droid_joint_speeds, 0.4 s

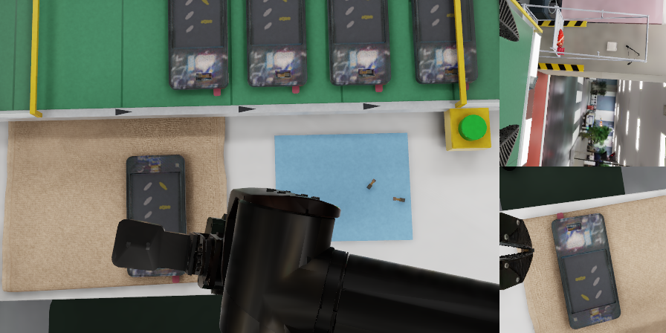R joints -82 -53 100 -128 -65 64 6, 322 -126 61, 4 25 -97, 99 -17 0, 4. L joints 21 19 8 -112 25 -2 5, 497 362 165, 100 9 -4, 9 -99 8, 94. Camera 341 -201 840, 12 2 -99, -2 -100 -3

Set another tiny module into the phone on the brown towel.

[0.04, 0.34, -0.05, 0.06, -0.09, 0.16, -0.12, 1.00, 0.00, 0.00, 0.00, 0.00, 0.00, 0.00, 0.00, 0.00]
